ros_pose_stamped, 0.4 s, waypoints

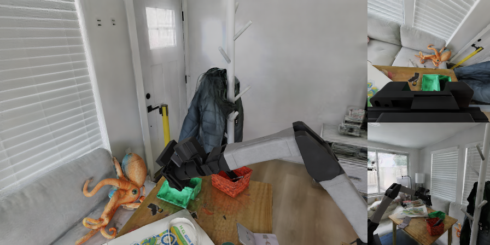R 605 39 129, 85 -15 -50, 2 -95 32, 30. Camera 215 578 623, 49 -79 -36, -86 -50 -6
pose: {position: {x: 0.6053, y: 0.0391, z: 0.1285}, orientation: {x: 0.862, y: 0.090, z: 0.479, w: 0.138}}
gripper: {position: 0.0302}

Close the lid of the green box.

pose: {position: {x: 0.6310, y: 0.0288, z: 0.0790}, orientation: {x: 0.848, y: 0.114, z: 0.485, w: 0.183}}
